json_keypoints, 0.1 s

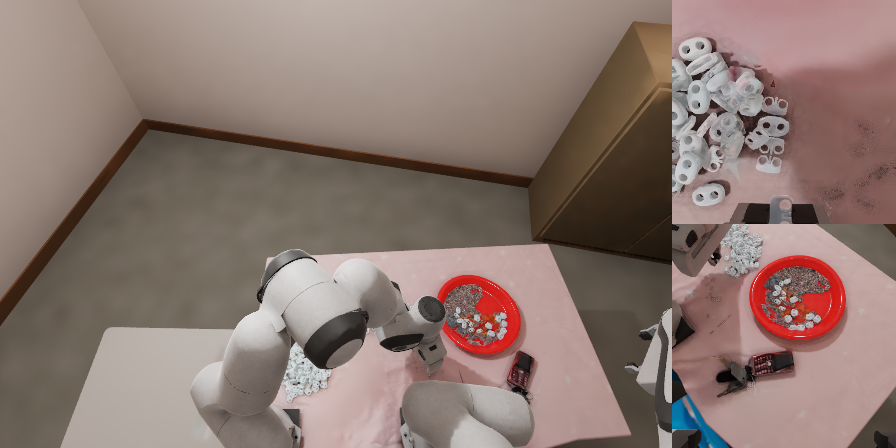R 113 -625 370, 21 24 -95, 74 -67 0, 78. L 229 -197 54, 0 1 -100, -91 -42 0, 10. Camera -107 20 1199, 57 1 -82, -1 -100 -2
{"right": {"points": [86.9, -653.0, 483.5, 76.2, -591.8, 369.7, 149.0, -657.4, 369.8]}, "left": {"points": [229.3, -198.8, 173.7, 215.1, -203.6, 53.7, 242.5, -191.0, 53.7]}}

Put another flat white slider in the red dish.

{"right": {"points": [86.9, -653.0, 483.5, 76.3, -591.8, 369.8, 149.0, -657.4, 369.8]}, "left": {"points": [229.5, -282.4, 193.7, 218.5, -290.7, 73.8, 239.1, -274.0, 73.7]}}
